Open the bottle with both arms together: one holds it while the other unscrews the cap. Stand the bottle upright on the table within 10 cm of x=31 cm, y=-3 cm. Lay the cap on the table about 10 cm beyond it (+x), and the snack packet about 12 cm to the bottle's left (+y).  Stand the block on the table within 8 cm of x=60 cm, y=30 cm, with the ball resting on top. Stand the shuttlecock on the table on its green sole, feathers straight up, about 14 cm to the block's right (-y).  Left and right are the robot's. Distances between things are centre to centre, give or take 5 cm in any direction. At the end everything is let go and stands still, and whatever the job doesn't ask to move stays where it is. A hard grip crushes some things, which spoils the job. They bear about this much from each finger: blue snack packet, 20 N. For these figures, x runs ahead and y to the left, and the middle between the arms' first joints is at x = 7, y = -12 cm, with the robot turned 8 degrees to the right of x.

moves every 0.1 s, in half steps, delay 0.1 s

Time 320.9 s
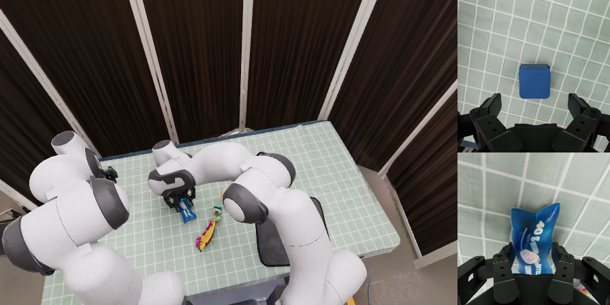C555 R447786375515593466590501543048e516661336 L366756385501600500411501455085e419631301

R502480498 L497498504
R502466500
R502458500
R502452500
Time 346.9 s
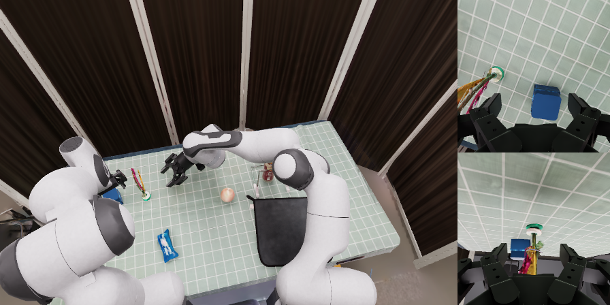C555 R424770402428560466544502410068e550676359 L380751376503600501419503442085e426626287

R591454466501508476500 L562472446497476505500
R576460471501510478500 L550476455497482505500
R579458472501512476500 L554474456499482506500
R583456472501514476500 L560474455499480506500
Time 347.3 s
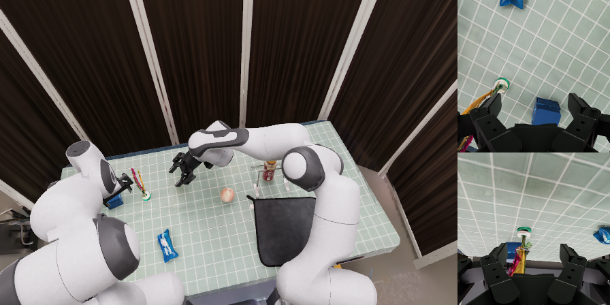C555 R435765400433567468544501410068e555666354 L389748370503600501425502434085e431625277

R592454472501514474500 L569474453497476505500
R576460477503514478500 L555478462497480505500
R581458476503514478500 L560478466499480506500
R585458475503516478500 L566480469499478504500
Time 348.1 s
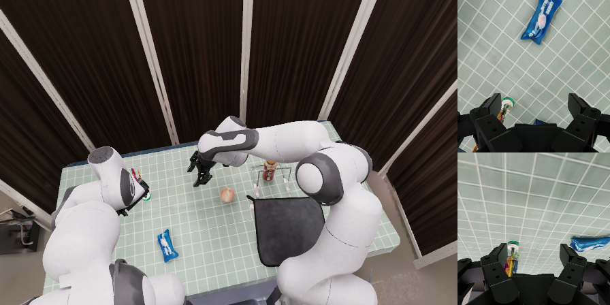C555 R456756395444579476538499408068e559645337 L408743360500600500439500421085e440626259

R592450470501516474500 L587486485500474500500
R577456475500514480500 L570488488500480500500
R581454474503516478500 L573490493500480502500
R583452472503516478500 L578492496500476500500
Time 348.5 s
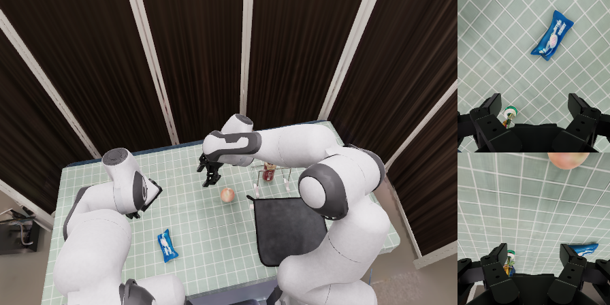C555 R466753393451584479536498407068e559638328 L418742358500600500446500416085e442627254

R592450470503518476500 L588492498500474500500
R577456475504516480500 L571492501500480500500
R579454475504516478500 L573494503500480502500
R581452474507514477500 L576496506500478500500
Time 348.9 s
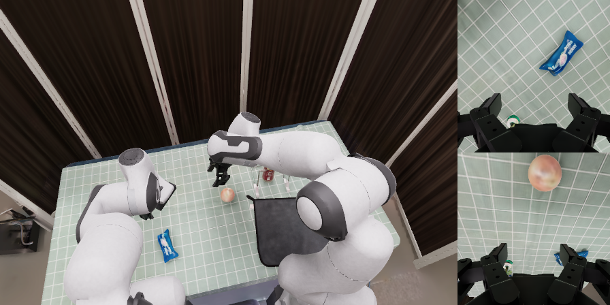C555 R478748390459590483531496405068e555631313 L430742358500600500455500411085e444628251

R590448472507516477500 L589498506500474500500
R574454479506514481500 L572496507500480500500
R578450479508514481500 L574498515500478500500
R580448478508514481500 L577500524502476500500
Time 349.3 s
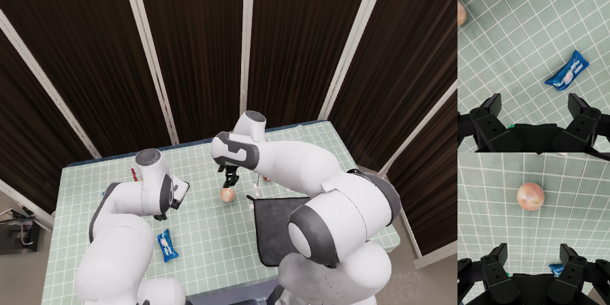C555 R489744387468594486528495404068e549627300 L441743357500600500464500407085e444628250

R589444476508516481500 L589504533502474500500
R572450480507514485500 L575504534502480500500
R572446480509514486500 L579512543500480498500
R572444478510512484500 L583520552499478496500
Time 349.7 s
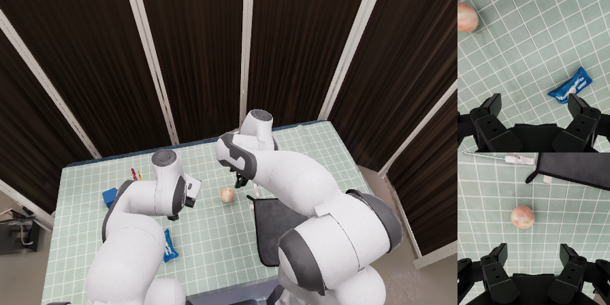C555 R500740385477597489524495403068e544626290 L450743358498600501473500404085e446629250

R583442474510512482500 L592526560499474496500
R568448479509510486500 L579524553497480495500
R572446478510510484500 L580528557497478495500
R578446477510510482500 L579532563497478495500
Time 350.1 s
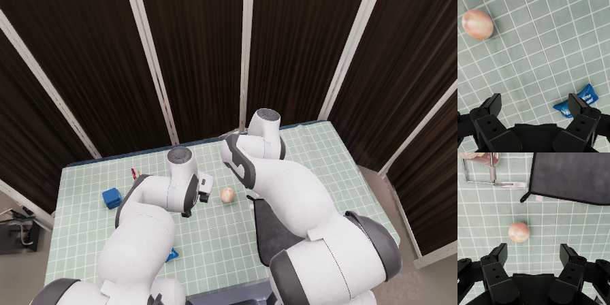C555 R511735383485599493519496402068e539627279 L460745362498600501484501401085e446627258

R589442476511510478500 L583536572499474496500
R570448478510510484500 L564530564498480498500
R559450480509510486500 L563534570496480497500
R553454480509508486500 L564538575498478498500
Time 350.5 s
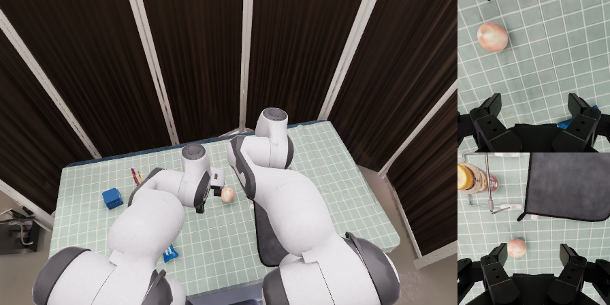C555 R522731381493600496515497401068e536629271 L470749368499600501495501400085e446626269

R555454481509508486500 L573542583498476498500
R540460484508508489500 L561534568498482498500
R525466487507506495500 L565536569496482497500
R513472488505504497500 L563536570498482498500
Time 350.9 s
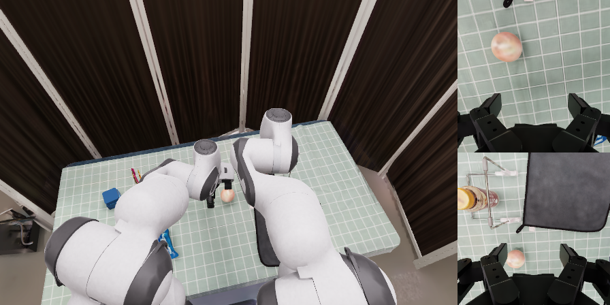C555 R528728379500600498513498401068e533630266 L477753374499600500505501400085e445626282

R506474491 L563534570500482498500
R504476493 L560532566501482496500
R503476495 L552528556499486496500
R501476494 L545526548499488496500
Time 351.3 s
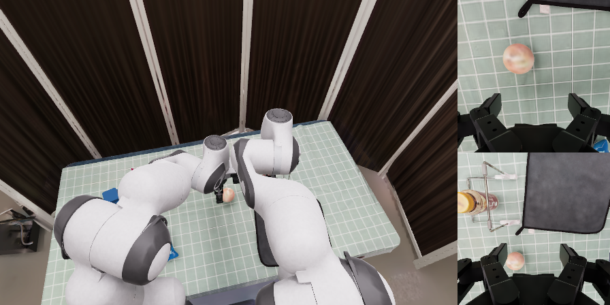C555 R530727379501600499513498401068e533631264 L484757381498600500513500401085e443627293

R499480496 L542522543501490496500
R495488497 L539520539500490498500
R492496498 L537518536502492498500
R492502500 L535518536502492498500
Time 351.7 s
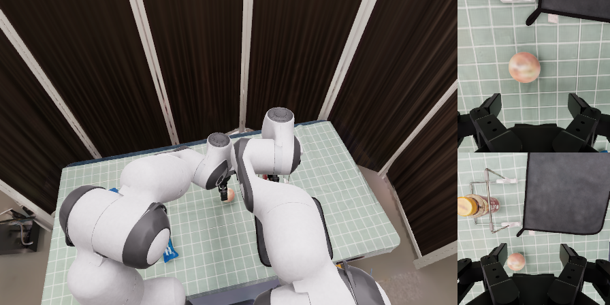C555 R531725378502600500512500401068e531632262 L487759384499600499517499401085e441629299

R492506500 L533518536502492498500
R492506500 L531518537502492498500
R492506500 L526516534502494498500
R494506501 L522516531
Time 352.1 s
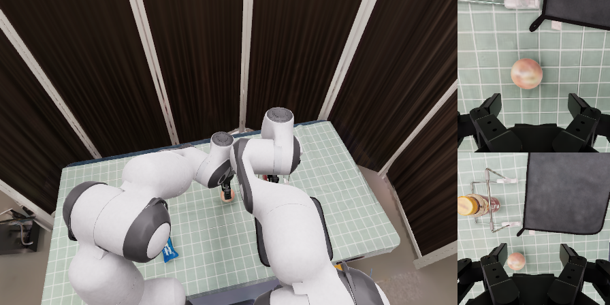C555 R530724378502600500512500401068e531632261 L490760385499600499519499402085e441630302

R496506501 L517514528
R498504502 L515512528
R497504504 L515512526
R497504504 L515512526
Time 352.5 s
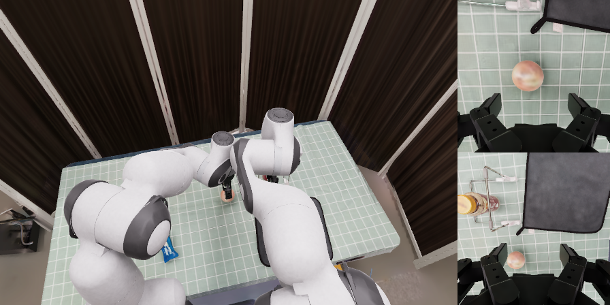C555 R530724378501600500512500401068e531632261 L490760386500600499520499402085e441630303

R497502504 L514512521
R497502504 L511510515
R499502504 L506506509
R499500504
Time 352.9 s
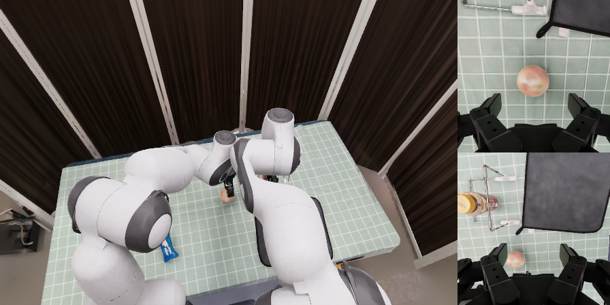C555 R530725378501600500512500401068e532632261 L492762389500600500521500402085e441632307

R499498506 L498496500
R499498506 L496494497
R499498506 L497494495
R499498504 L497494495
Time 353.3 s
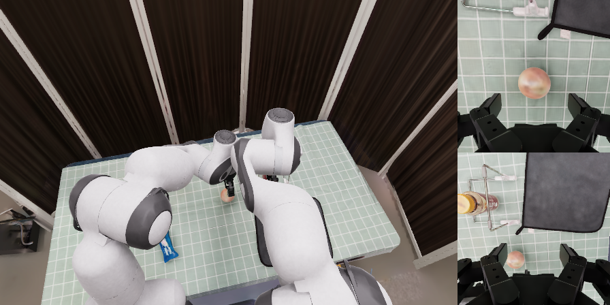C555 R530725378500600500512499401068e532632262 L493762390501600500521500402085e441633308

L497494495
L496494497
L495494497
L495494497
L495496495
L495498493
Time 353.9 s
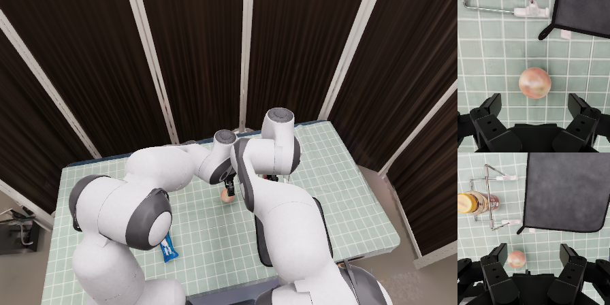C555 R530725378500600500512500401068e532632262 L493762390500600500521500402085e441632308

L495500493
L497502493
L499502496
hold
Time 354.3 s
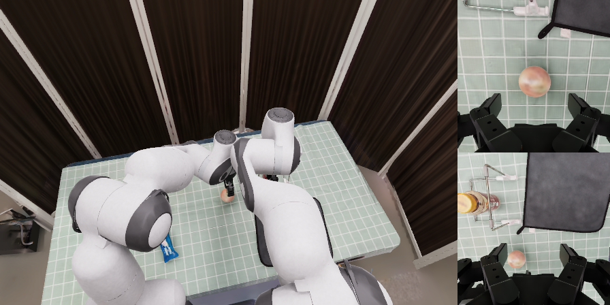C555 R530725378500600500512500401068e532632262 L492762389500600501521501402085e441632307

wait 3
L500530500
L500560500
L502562502
L505584505
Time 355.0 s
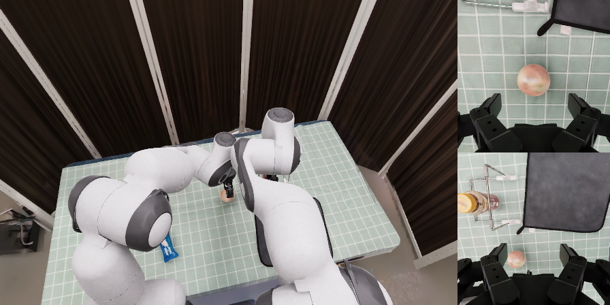C555 R530725378500600500512500401068e532632262 L491764388499600501521501402085e441633308

L509598508
L510598510
L510592510
L510580510
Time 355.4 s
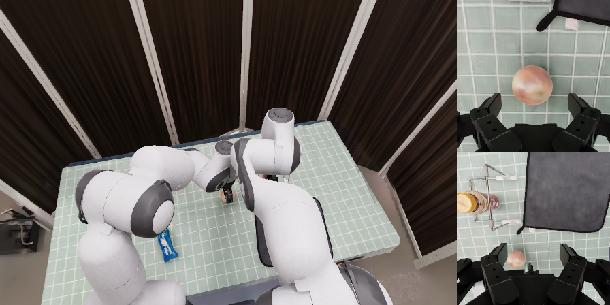C555 R530725378500600500512500401068e532632262 L491775388499600501521501402085e441636315

L509560514
L511544517
L510528520
L512518521
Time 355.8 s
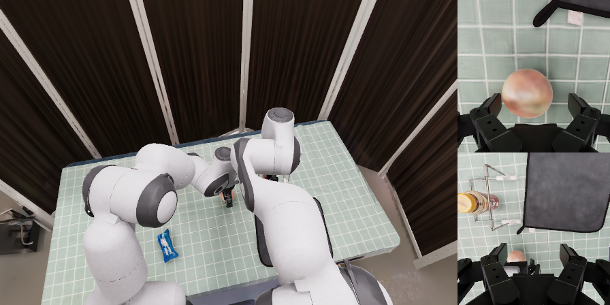C555 R530725378500600500512500401068e532632262 L491782387499600500521500402085e441639320

L510516520
L510516520
L508516518
L508516518
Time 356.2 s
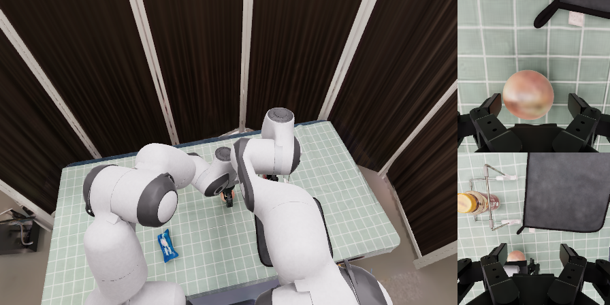C555 R530725378500600500512500401068e532632262 L491782387499600500521500402085e441640320

L509516516498500500460
L508514512498500500460
L505510507498500500460
L502504502500500500460
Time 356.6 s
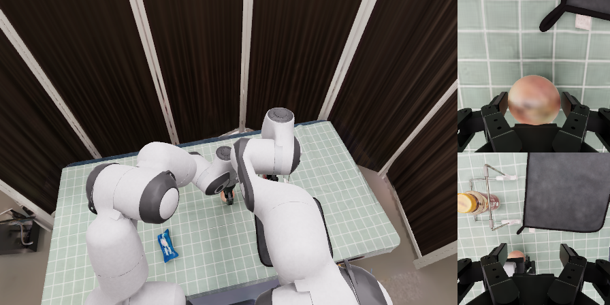C555 R530725378500600500512500401068e532632262 L492784389500600500521500402068e441641323

L500502500500500500460
L498502500500500500460
L498502500500500500460
hold
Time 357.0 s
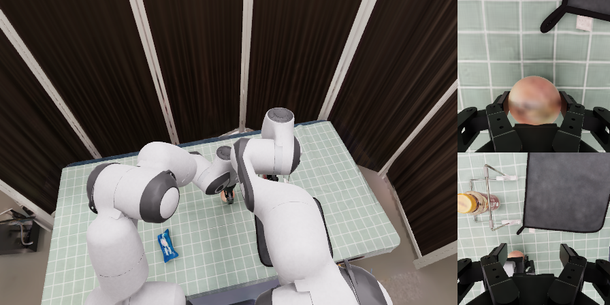C555 R530725378500600500512500401068e532632262 L492784389500600500521500402061e441642323

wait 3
L498480500
L498460500
L498436500
L498412498
L496418491
L493432486
L490452481
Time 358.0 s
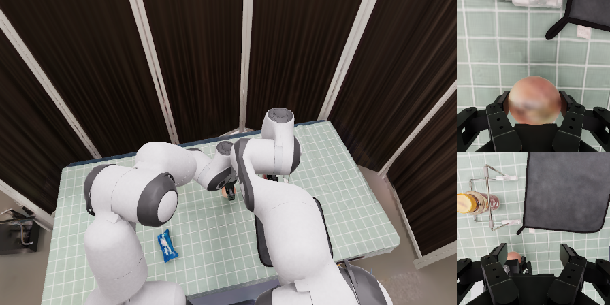C555 R530725378501600500512500401068e532632262 L493778392500600501523501403061e441640321

L490468478
L489476475
L491476476
L490476480
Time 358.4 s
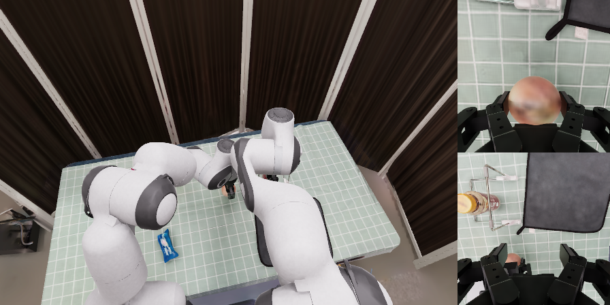C555 R530725378501600500512500401068e532632262 L493776391500600501522501402061e441638318

L489480485
L492486490
L495494495
hold
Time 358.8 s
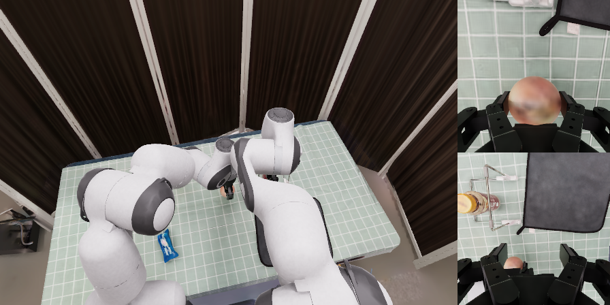C555 R530725378501600500512500401068e532632262 L492773390500600500521500402061e441636316

L502504500
L504504503
L505504505
L505504505
L505504505
L505504505
L505504505
L505504505
L505504505
L486488489498504498490
L467470473500508498490
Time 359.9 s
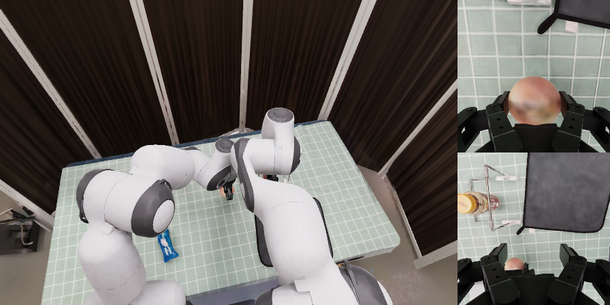C555 R530725378501600500512500401068e532632262 L492773389500600500521500402061e441636314

L456464466500510500490
L436450452504510503490
L426440442503512505490
L418432432505512507490
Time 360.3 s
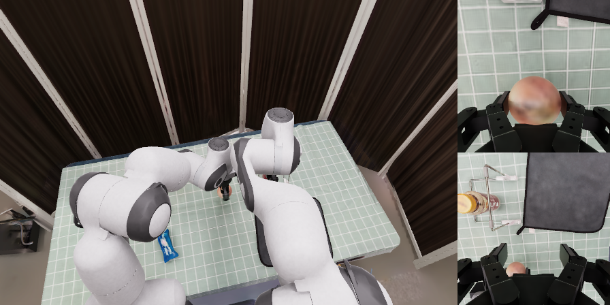C555 R530725378501600500512500401068e532632262 L488770386503600498516497401061e440633310

L429444440504510509490
L427444438506510509490
L428444436504510509490
L420440432505512507490
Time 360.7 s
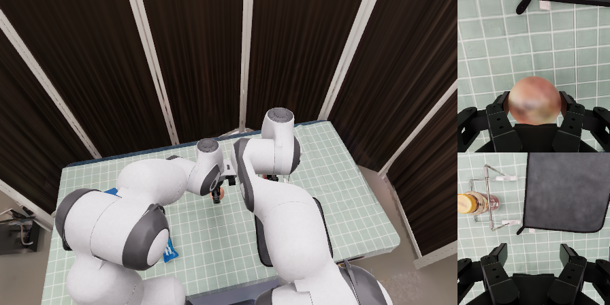C555 R530725378501600500512500401068e532632262 L480762380503600498510498401061e441628296

L430450445504508509490
L424448445506508509490
L420446443505510507490
L415444437503512505490
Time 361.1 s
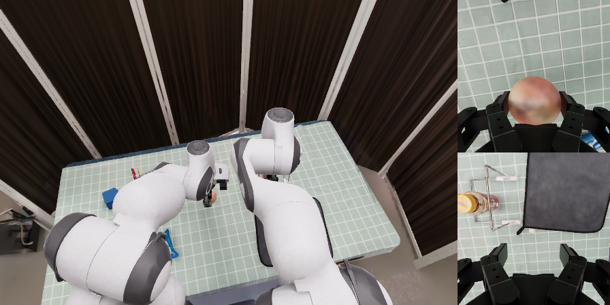C555 R530725378501600500512500401068e532632262 L473756373502600498504498400061e444626282

L429454447505508505490
L429454448505510505490
L425458446505510505490
L416456444504512503490
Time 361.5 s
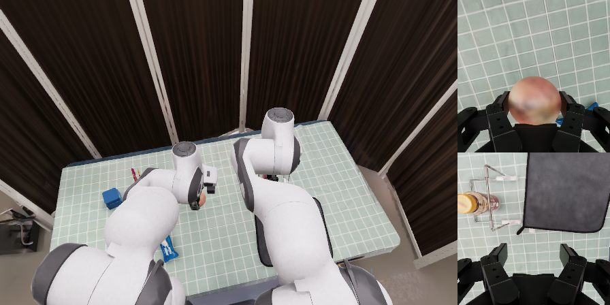C555 R530725378501600500512500401068e532632262 L464750368501600499499499400061e445625270

L430464453504508503490
L425468456504510501490
L423472457504512501490
L411474457502512500490
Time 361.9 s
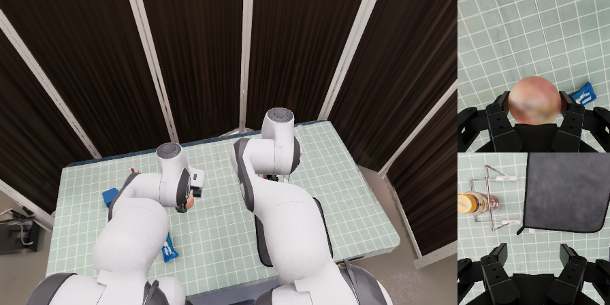C555 R530725378501600500512500401068e532632262 L452745364501600499491499400061e445626259

L426480462502508502490
R502500509500508500500 L419484469503510505490
R505502515500516500500 L408488473503512507490
R505504524500522500500 L393490474503512507490
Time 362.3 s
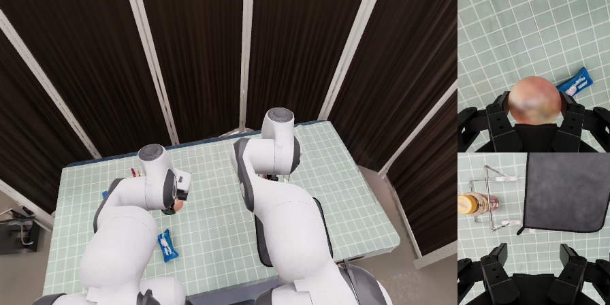C555 R530725379501600500510500400068e532632262 L442742361503600500485500401061e444627254

R504506521500516502500 L409492475501508506490
R503508527500520502500 L409496477501510506490
R503510533500524502500 L408496479501512506490
R504512542500528502500 L398498481501514506490
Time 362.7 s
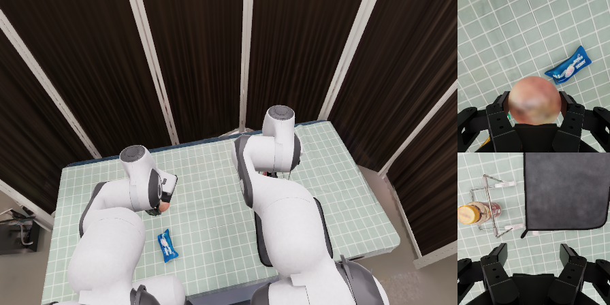C555 R531725381502600500499500400068e531632265 L430742360502600500480500402061e444627254

R502512537499522504500 L416500482501510504490
R502512537499522504500 L414504490499510504490
R504512540501526504500 L413508498499512506490
R504512542502530502500 L402512508499512506490
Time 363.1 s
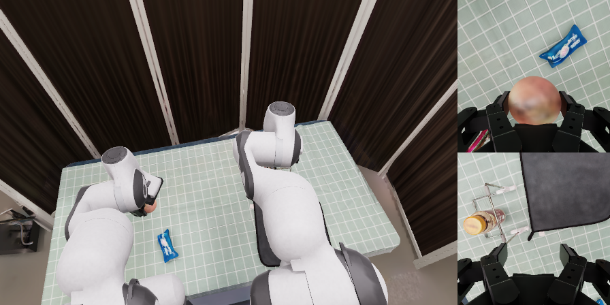C555 R533726385502600500486500401068e531630269 L418741359502600500474501403061e443627254

R501512535502522502500 L418512512499510504490
R501512535500522502500 L415518523499510504490
R502512537499524504500 L412522531499512504490
R504512542499528504500 L404526537499514504490
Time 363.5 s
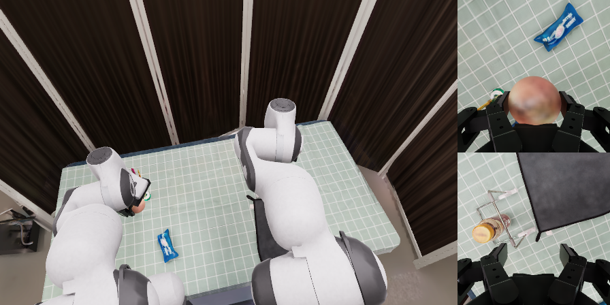C555 R534726389502600500473500404068e532629274 L407742360502600501468501405061e440626259

R503510535501522504500 L420522532499510504490
R502512537501524504500 L419526538497512504490
R502512537502526502500 L417528544497512505490
R504514542500530502500 L410530551499514506490
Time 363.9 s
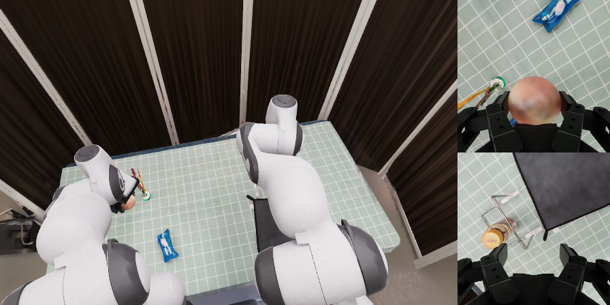C555 R535727394502600500460501408068e533629279 L397745365502600501463502407061e436625269

R501512535500522502500 L424526541499510506490
R501512535499522504500 L424530543499512506490
R502512537501526504500 L423532547497512505490
R504514542501530504500 L415532554499514506490
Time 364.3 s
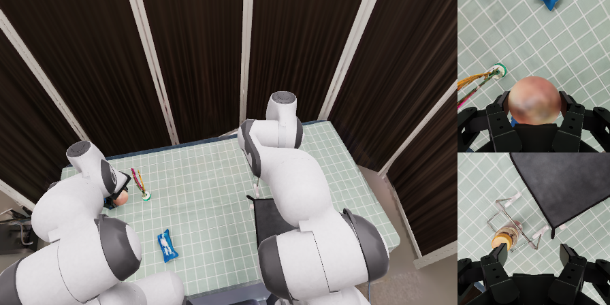C555 R536728398502600500449501414068e535628283 L388749370502600501458502409061e431625278

R501514535501522504500 L427526544499510506490
R499514535499522506500 L425532546499512506490
R501514537499524506500 L425536548499512504490
R502514539501528504500 L420538553499512504490
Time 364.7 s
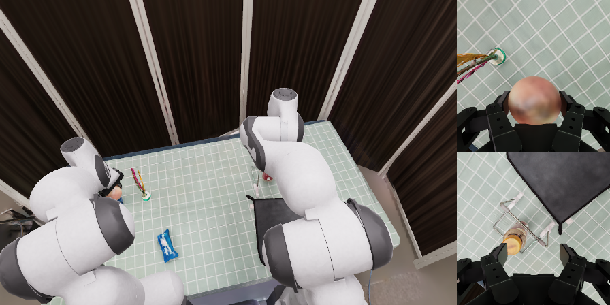C555 R538729402502600500438501421068e538627288 L379753376502600500453501412061e426626289

R499514535501522504500 L431532545499510504490
R499516535501524506500 L445540538500506502490
R497516532499524506500 L459542530
R497514532499522506500 L468542524502504502490
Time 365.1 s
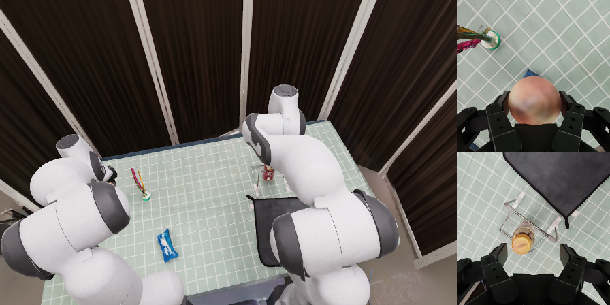C555 R539729407503600500427502432068e543627293 L370759383501600499447500415061e420630299

R496514530499520506500 L474538519
R495514525501516506500 L476528516
R496514522501514506500 L481522512
R494514519499512506500 L483518511
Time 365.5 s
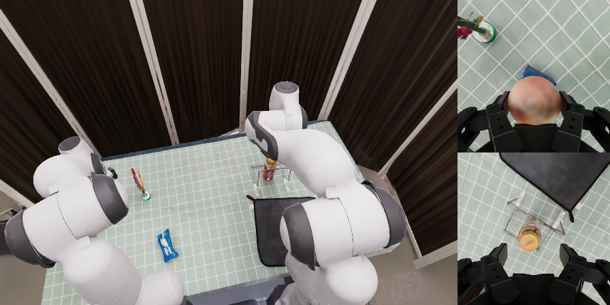C555 R540730411503600500421502439068e547627297 L367764385501600499446499416061e417632304

R494514517499512504500 L486516509
R494514519499512504500 L486516507
R493514513499508506500 L489516506
R492514509499504506500 L489516506
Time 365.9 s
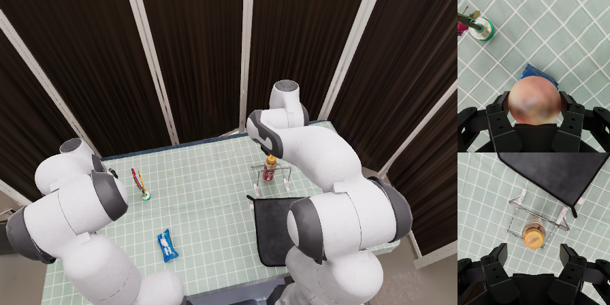C555 R541730413503600500416502446068e551627300 L367767385501600499446499416061e416634307

R491514504 L489510506
R491512502 L489506506
R491512502 L491500506
R491512502 L491500506
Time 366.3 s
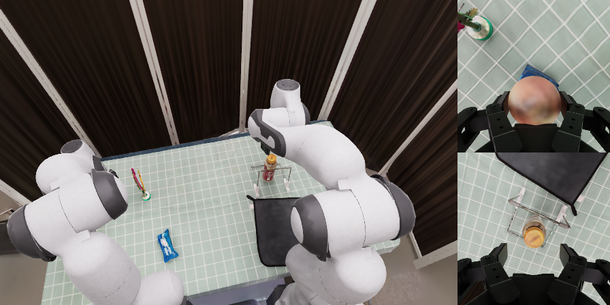C555 R541730414502600500415501447068e553627301 L366769385501600498446499416061e416634308

R493510503 L491500506
R496508501 L491500506
R498506500 L491500504
L493500503
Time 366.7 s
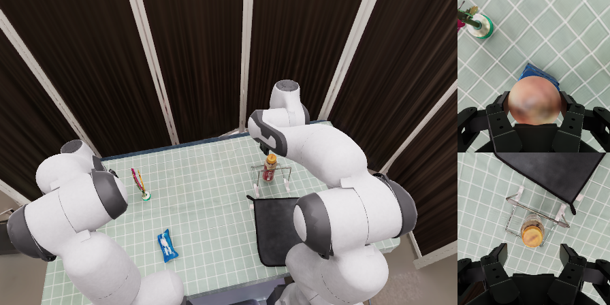C555 R540732414500600499415500447068e554627302 L366769386500600499446500416061e416634308

L496500501
hold
hold
hold
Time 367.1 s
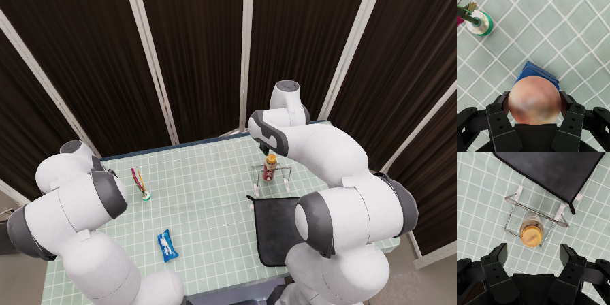C555 R540732414500600499415499447068e555627303 L365769386500600500446500416061e415635308

hold
L500500500500500500524
L500500500500500500524
L500500500500500500524
L500500500500500500519
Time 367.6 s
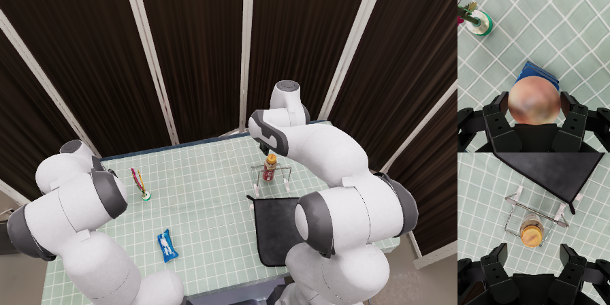C555 R540732414500600499415499447068e555627303 L365769386500600500446500416073e415635308

L502500500500500500506
hold
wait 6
R502522502 L502470500
R501546506 L502440500
